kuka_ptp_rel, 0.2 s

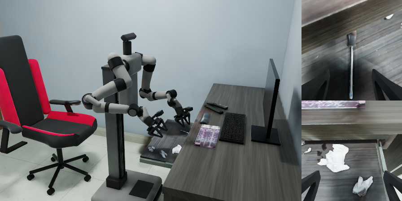R joints 54 57 37 -149 61 28 20, 398 -302 138, 84 -3 -54, -3 -100 1, 89. L joints 15 9 -28 -126 -3 71 1, 471 8 66, 54 -26 -80, -43 -90 1, 59. Torso joints 690. Base. Camera 824 -1692 877, -32 88 -34, 94 34 0

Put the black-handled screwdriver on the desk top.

L: PTP_REL {A1 0.01, A2 0.00, A3 -0.06, A4 0.90, A5 -0.25, A6 -1.63, A7 -0.35}
L: GRIP(28.2)
